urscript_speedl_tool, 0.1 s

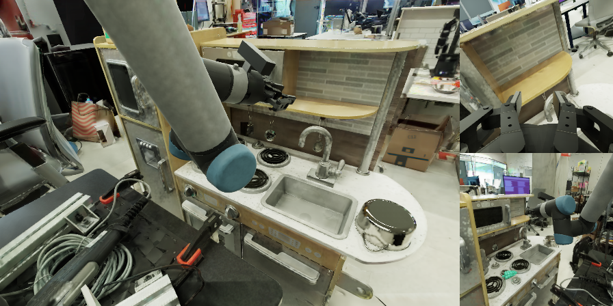R 127 187 561, 77 33 55, 45 33 -83, 42. Camera 514, -3 54 84, 100 5 0

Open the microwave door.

speedl(in_tool([0.023, -0.191, -0.045, 0.67, -0.14, -1.00]), a=5)
rq_move(130)
